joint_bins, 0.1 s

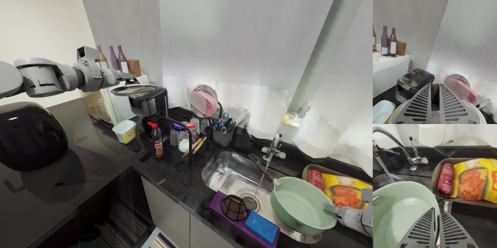R joints -107 -30 48 -131 77 -47 -22, 355 -530 301, 65 -18 -74, -40 -91 -13, 9. L joints 0 83 38 -114 -111 24 19, 742 263 706, 91 -31 -27, -24 -93 27, 16. Base. Camera 60 25 894, 84 -2 -54, -3 -100 -1

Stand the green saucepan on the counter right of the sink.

121 131 132 139 120 136 147 0 128 128 128 128 128 128 128 0 128 128 128
